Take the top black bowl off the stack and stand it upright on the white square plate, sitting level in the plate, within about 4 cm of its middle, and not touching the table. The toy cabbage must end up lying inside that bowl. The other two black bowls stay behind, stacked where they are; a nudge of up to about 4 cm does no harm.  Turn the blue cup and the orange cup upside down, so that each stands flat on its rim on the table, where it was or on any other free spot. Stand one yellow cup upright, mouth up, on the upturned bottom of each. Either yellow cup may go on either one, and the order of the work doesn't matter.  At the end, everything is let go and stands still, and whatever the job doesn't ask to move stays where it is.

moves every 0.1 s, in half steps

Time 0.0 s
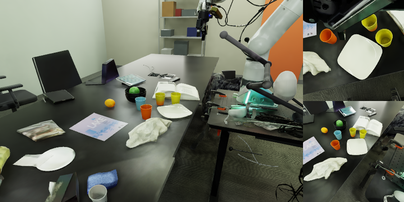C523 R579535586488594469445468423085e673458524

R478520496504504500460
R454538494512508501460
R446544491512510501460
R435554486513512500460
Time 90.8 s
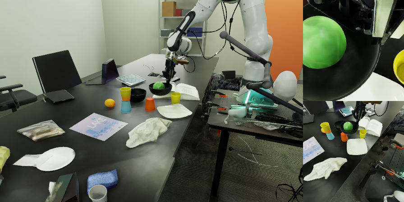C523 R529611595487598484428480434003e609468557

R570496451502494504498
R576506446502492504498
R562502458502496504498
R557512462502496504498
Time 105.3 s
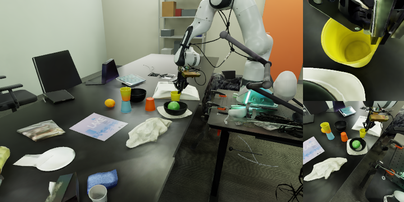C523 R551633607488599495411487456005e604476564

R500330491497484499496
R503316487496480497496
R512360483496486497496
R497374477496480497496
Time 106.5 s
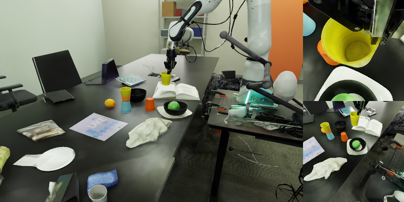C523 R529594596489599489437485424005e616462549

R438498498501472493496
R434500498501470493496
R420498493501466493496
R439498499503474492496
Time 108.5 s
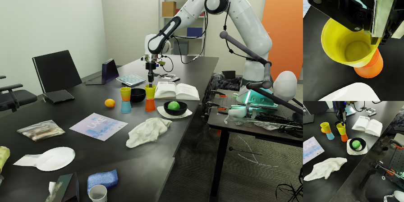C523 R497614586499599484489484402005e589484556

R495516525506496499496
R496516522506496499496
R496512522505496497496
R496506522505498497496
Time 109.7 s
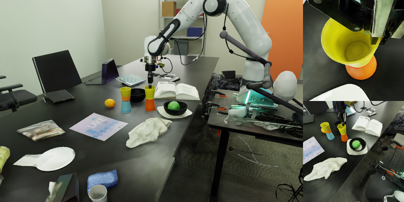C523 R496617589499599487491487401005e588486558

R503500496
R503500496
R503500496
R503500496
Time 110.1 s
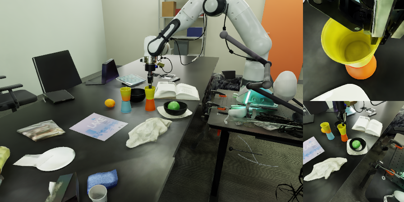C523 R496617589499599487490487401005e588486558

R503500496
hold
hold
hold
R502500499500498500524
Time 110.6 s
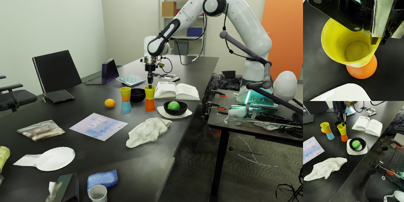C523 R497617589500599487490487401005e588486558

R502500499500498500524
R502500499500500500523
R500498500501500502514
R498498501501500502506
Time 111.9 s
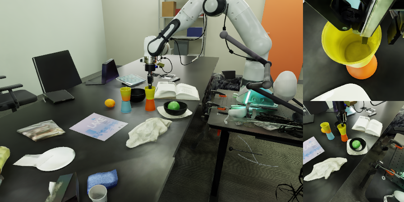C523 R496616589499599487490487401029e588486558

R505418509
R509392509
R514376506
R518370504
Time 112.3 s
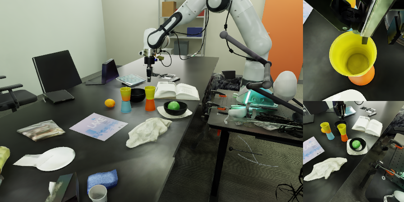C523 R495603590497599488491488401029e592481556

R519406502
R518446500497500495500
R516482501497500495500
R515502499497500495500
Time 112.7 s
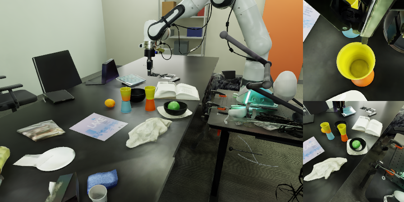C523 R495593590497599488491487401029e596476554

R515506499497500495500
R513506500497500495500
R510504502
R505504502
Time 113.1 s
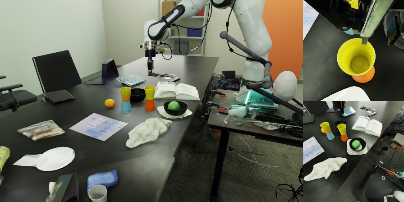C523 R497593590499599487491487401029e596476554

hold
hold
hold
hold
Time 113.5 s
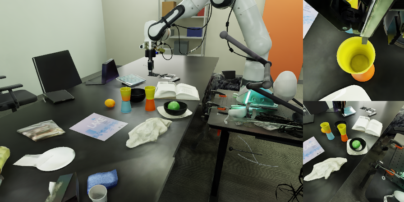C523 R497594590499599486491486401029e596476555

hold
hold
hold
hold
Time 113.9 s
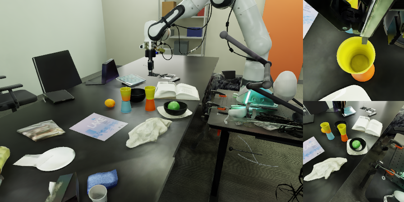C523 R497594590499599486491486401029e596476555

hold
hold
hold
hold
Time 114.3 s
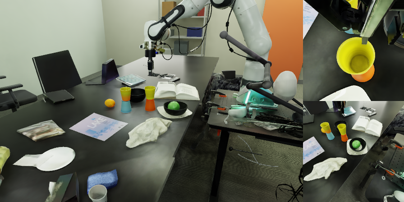C523 R497593590499599486491486401029e596476555

hold
hold
hold
hold
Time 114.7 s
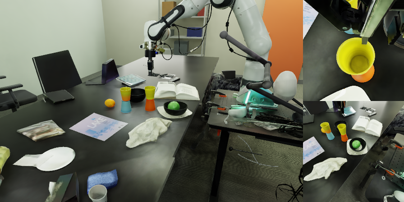C523 R497593590499599486491486401029e596476555

done
